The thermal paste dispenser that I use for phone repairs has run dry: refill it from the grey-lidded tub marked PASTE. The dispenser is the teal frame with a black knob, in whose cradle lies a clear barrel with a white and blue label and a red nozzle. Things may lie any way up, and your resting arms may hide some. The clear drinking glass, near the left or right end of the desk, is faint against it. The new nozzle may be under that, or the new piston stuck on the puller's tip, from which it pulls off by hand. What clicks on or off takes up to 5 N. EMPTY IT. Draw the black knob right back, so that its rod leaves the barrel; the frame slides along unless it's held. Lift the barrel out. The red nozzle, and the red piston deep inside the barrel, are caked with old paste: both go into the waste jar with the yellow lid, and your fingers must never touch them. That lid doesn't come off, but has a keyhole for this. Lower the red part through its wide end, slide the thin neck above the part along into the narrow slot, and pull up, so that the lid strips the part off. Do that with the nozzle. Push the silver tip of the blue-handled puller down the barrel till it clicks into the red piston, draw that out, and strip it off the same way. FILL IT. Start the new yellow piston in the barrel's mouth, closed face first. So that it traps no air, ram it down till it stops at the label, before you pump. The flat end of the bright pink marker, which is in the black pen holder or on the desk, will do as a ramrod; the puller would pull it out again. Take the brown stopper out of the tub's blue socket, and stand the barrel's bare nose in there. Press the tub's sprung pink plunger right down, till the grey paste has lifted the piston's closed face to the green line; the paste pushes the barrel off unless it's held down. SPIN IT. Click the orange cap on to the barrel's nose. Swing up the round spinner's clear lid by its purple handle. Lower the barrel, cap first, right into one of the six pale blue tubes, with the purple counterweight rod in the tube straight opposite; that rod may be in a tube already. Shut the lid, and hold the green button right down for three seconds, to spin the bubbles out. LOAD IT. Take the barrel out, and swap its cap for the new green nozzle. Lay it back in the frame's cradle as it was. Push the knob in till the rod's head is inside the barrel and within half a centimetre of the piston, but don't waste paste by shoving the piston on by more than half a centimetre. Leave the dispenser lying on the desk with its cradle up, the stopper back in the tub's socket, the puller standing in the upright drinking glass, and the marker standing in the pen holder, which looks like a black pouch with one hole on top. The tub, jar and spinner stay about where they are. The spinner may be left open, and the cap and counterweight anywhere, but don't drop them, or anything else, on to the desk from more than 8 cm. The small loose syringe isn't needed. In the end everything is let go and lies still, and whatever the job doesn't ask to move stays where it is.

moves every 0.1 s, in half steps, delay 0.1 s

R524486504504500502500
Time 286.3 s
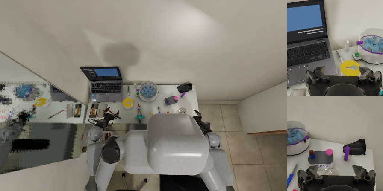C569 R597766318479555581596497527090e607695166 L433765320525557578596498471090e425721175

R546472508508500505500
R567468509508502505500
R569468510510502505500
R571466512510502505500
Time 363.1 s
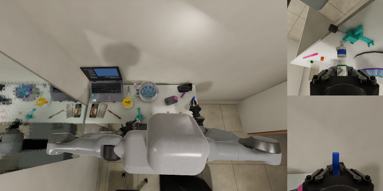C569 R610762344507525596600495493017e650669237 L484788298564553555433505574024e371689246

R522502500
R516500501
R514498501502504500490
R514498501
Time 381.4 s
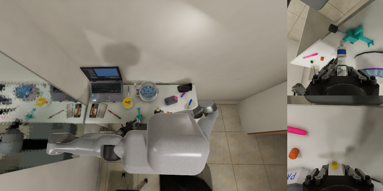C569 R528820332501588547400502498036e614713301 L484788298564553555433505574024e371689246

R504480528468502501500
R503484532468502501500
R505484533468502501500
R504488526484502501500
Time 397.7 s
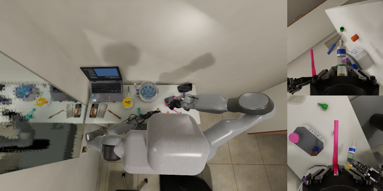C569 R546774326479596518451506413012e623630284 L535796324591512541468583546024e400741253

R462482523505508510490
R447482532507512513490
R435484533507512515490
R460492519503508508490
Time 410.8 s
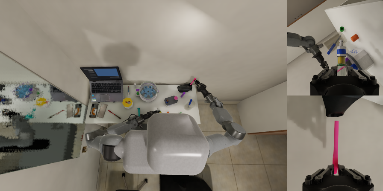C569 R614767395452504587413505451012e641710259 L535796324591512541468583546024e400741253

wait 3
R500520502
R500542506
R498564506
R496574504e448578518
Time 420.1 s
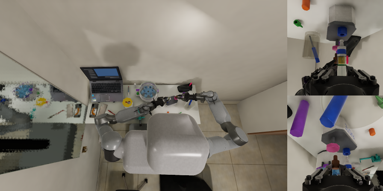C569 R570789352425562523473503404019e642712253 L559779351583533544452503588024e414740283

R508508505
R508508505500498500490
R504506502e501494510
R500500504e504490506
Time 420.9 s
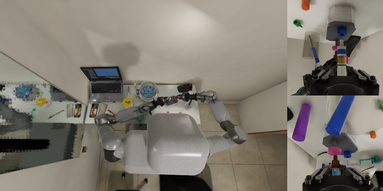C569 R572791353424561522475502403019e641713255 L559779351583533544452503588024e414740283

hold
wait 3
L500504500
L498508500
L498510498
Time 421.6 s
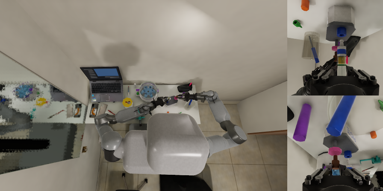C569 R572791353424561522474503403019e641713255 L559780351583533545452502588024e414740283

L498512496
L500512496
L500512494
L502512494
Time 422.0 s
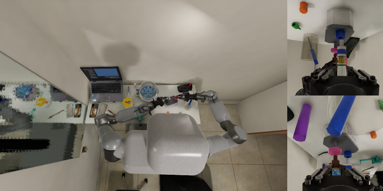C569 R572791353424561522474503403019e641713255 L558781352583533545452502587024e414740283

L502514494
L504514494
L504510494
L505514492
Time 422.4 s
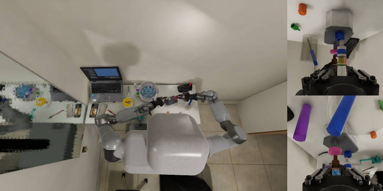C569 R572791353424561522474503403019e641713255 L558783352583533545451502587024e414740282

L505518492
L503522492
L501524490
L501528490
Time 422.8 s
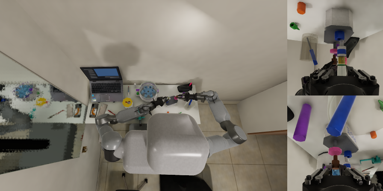C569 R572791353424561522474503403019e641713255 L559783353583531545452502587024e415741282

L499528490
L500500500500500500490
L500500500
hold
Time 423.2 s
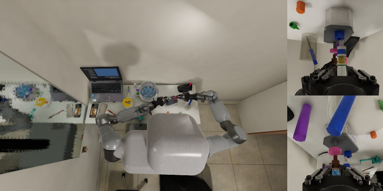C569 R572791353424561522474503403019e641713255 L559783353584531546452502588024e416741283

L500504498
L500500498
L500496498
L500490498
L500486500
L500486502
L500490502
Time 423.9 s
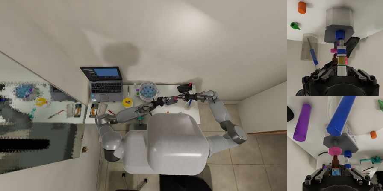C569 R572791353424561522474503403019e641713255 L559782352583532545452502588024e415741283

L500494502
L502494502
L502494502
L502496500
hold
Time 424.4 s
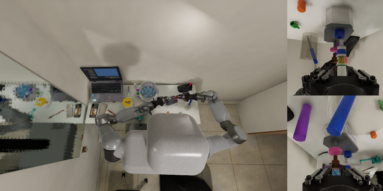C569 R572791353424561522474503403019e641713255 L559781353583531545452502588024e415740283

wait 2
L500502496
L498502494
L497506490
L495510488500500498490
L495510488
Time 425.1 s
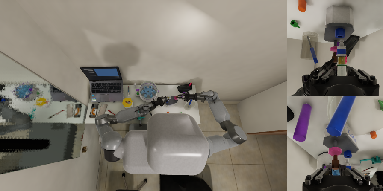C569 R572791353424561522474503403019e641713255 L559781352584531546452502587024e415740282

L497514490
L498516496
L500518496
L500518496
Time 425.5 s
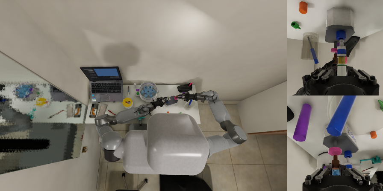C569 R572791353424561522474503403019e641713255 L558782351584530546451502587024e414741281

L502514494
L500518494
L502522494
L500524494
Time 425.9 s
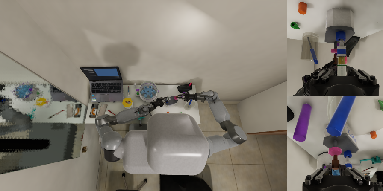C569 R572791353424561522474503403019e641713255 L559783352584529546451502587024e415741281

L498528494
L496530494
L494528494
L496516496
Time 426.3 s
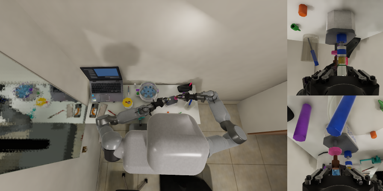C569 R572791353424561522474503403019e641713255 L559785351584529546452502587024e416742281

L498510496
L498510496
L498510496
L498508498
L498506498
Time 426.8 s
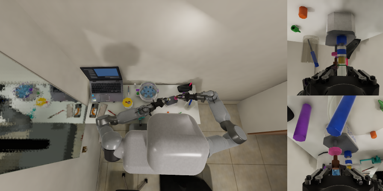C569 R572791353424561522474503403019e641713255 L559786351584530546452502587024e416742281

L498504498
L498504498
R500504498502500502490 L498504498
R502510498502500506490
R502518496
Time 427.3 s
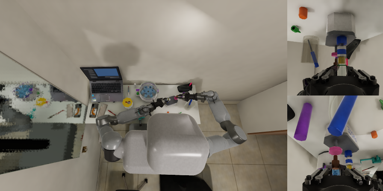C569 R572791354423560523474504403019e641713255 L559786351584530546452502587024e416742281

R496520498
R494518498
R496520496
R496522494
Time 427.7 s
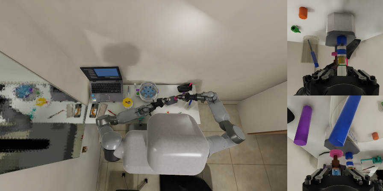C569 R573793354422559523474503404019e640715256 L559786351584530546452502587024e416742281

R496526494
R496528494
R496528494
R498522494
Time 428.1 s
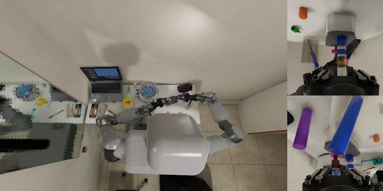C569 R573796354422559523474504404019e639716256 L559786351584530546452502587024e416742281

R498520494
R496522494
R496522494
R498522494
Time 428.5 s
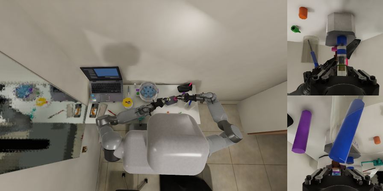C569 R573797354422558523474504404019e638717257 L559786351584530546452502587024e416742281

R499522492
R499522492e500498506
R499520492e500496506
R501520490
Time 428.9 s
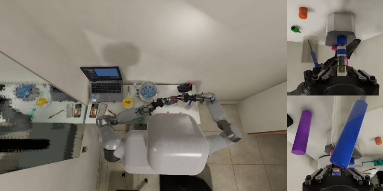C569 R572798355422558524474504404019e638717258 L559786351584530546452502587024e416742281

R503520488
R503520488
R503520488
R503520488
R503520488
R503520488
R503502488
R503486488
R503460488
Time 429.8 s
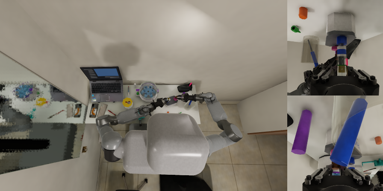C569 R572797355422558523474504404019e639716258 L559786351584530546452502587024e416742281

R503446490
R503466490
R503490492
R500502496 L500490500
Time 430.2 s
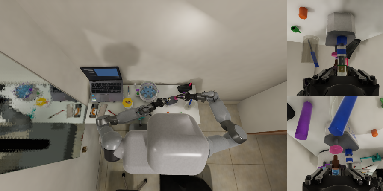C569 R572789354423559523474503403019e642712256 L559786351584530546452502587024e416742281

R498502496 L500478500
R485484493498502500490 L494458494
R471468488498508500490 L491436487
R455466482502512500490 L482428472
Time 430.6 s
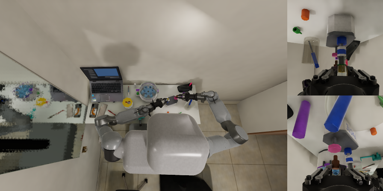C569 R571789353423559523473502404019e642711255 L557786350583533546451502587024e414741281

R448478474500514500490 L477430460502502494490
R448486470498510500490 L473442464
R446504472498510500490 L475440464
R450518478500512500490 L473440464
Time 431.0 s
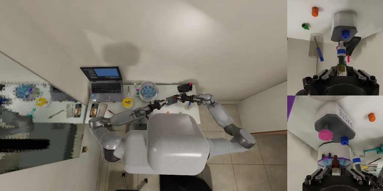C569 R560783352426559533462503408019e646704248 L550776342583532545452502588024e404736276

R450526472498510502490 L477446466
R466520477498506502490 L488458479
R479522484498504502490e500500500 L500468494
R487528493e498506504 L506476504
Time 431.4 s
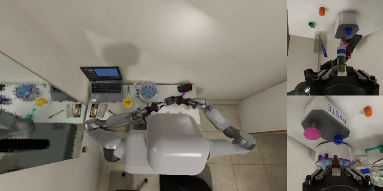C569 R553787349428558538456503410019e646703246 L545770335583532545452502588024e398732273

R489526493 L506480506
R490518499500502500490 L506480506
R490516499 L506480506
R492514497 L506480506
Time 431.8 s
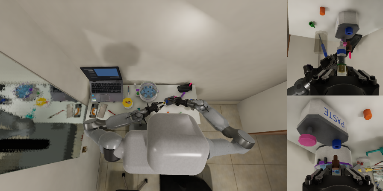C569 R551791348429558538454502411019e646704246 L545770335583532545452502588024e398732272

R492514495500502500490 L504486504
R494514498 L504490504
R491514493 L504492502
R490512495 L502494502
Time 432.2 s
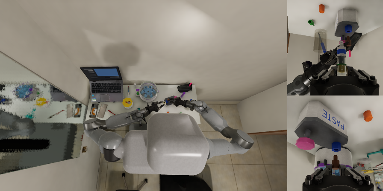C569 R550793348429559539453503412019e645706246 L546768336584531545452502588024e398732273

R494508498
R496504498
hold
hold
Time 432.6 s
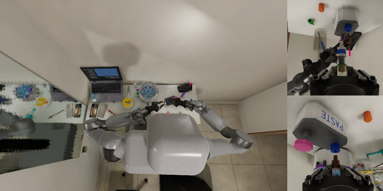C569 R550795348429559539453503412019e645707247 L546768336584530545452502588024e398732273

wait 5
R500504500
R502508502
R502512502
R500512500
R498506500
R498506500
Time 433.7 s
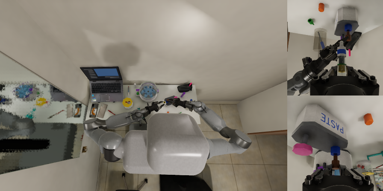C569 R550797348429559539453503412019e644708247 L546768336584530545452502588024e398732273

R500508500
R500510500
R498512500
R498510500
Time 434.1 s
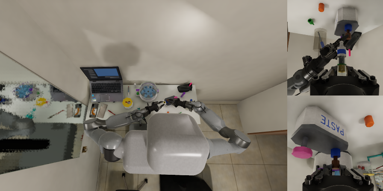C569 R550799348429559539453503412019e644710247 L546768336584530545452502588024e398732273

R498510502
R498510502
R498506500
hold
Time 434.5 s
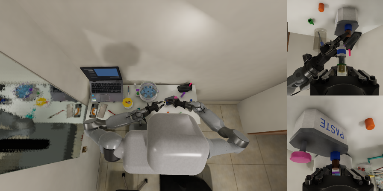C569 R550801348429559539453503412019e643711247 L546768336584530545452502588024e398732273

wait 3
R500500500502498500519
R500500500502498500519
R500500502500500500517
R500498502500500500505
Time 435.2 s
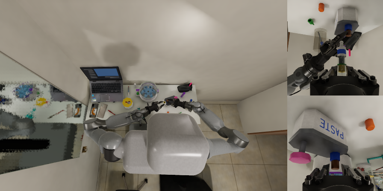C569 R549801348429558539454503411033e643711247 L546768336584530545452502588024e398732273

hold
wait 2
R512476495
R523454488
R529458468493508489500
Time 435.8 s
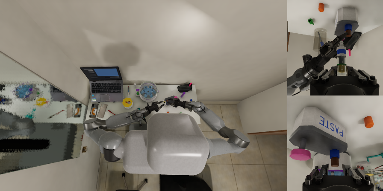C569 R550798347428558539454502411037e644709247 L546768336584530545452502588024e398732273

R522474450484516479500
R511494435480516474500
R509508435480514474500
R505522434480514476500
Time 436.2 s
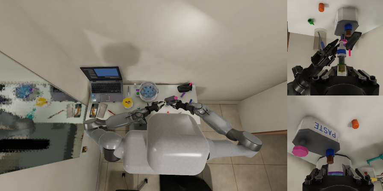C569 R554794341440569540445501417037e648696243 L546768336584530545452502588024e398732273

R503532436480516476500
R501542438480516476500
R498542446483514481500
R493532461489510487500
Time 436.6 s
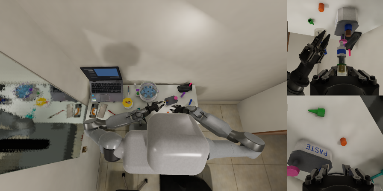C569 R557803328462586535434501425037e649693242 L546768336584530545452502588024e398732273

R492532469491506491500
R494530475493506493500
R496528478492506495500e495514510
R495522482494504496500e497508512
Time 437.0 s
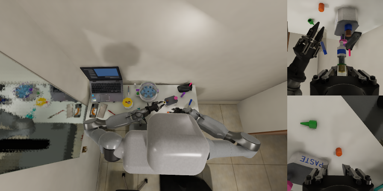C569 R557809322470590531429501429037e648698243 L546768336584530545452502588024e398732273

R501516490496502494500
R498512494
R496510494498502498500
R500512494
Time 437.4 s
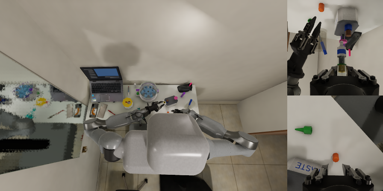C569 R557812320473592529428501430037e647700244 L546768336584530545452502588024e398732273

R499512490496502498500
R501514488496502496500
R501510492e501498514
R498506494e501492512
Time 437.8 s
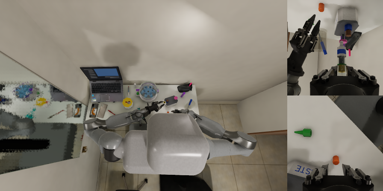C569 R557815319475593528427502431037e647701244 L546768336584530545452502588024e398732273

R504500502
R506498504
R504500500
R504502498
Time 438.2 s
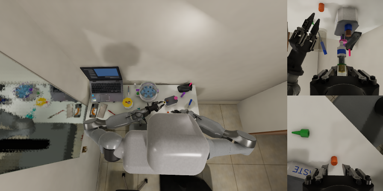C569 R557815319475593528427502431037e647701246 L546768336584530545452502588024e398732273

hold
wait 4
R495514508 L491486511497498492490
R491530513 L480472524491494483490
R483540515 L465466539488490477490
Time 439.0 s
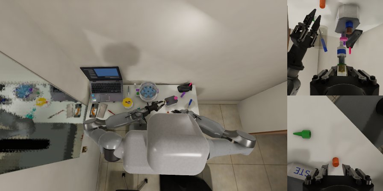C569 R558817320476593528427502431037e646702246 L545765337585527545451506587024e397732272

R479542516 L459464541486490473490
R485526511e490518521 L472482528491492485490
R488514505e496504522 L472488520491492485490
R493510507 L464478519484492473490
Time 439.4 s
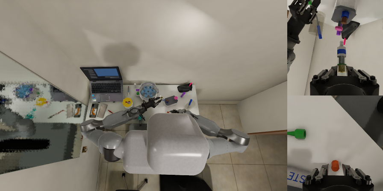C569 R555823321476593528427502431037e644708249 L539758344586518548449519584024e394730270

R497506508502500500462 L454482524482490470490
R494502504502500500462 L452486522484488471490
R496500502500500500474 L455490512484488471490
R496500500500500500480e501492512 L455496510484488473490
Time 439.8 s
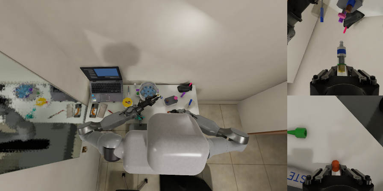C569 R555824323476593529427503432021e644708250 L530751348585503553451543576024e391729264

R496500498500500502480e503490514 L457498507484490471490
R498500498500498500480 L456500504482490470490
R498474496498500500490 L454508500482488470490e500514454
R496446496496504504490 L456508495484488471490e504518448
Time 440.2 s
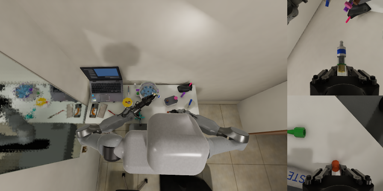C569 R555824322476593529427502431021e644707252 L522749350580492559456560567024e390729259

R487436489489512511490 L457514491482490470490
R485442483483520517490 L457514489482490470490
R480450480480522519490e512460503 L457520485482488470490e513520441
R483456483481522517490e509462507 L458524479482490470490e518526429
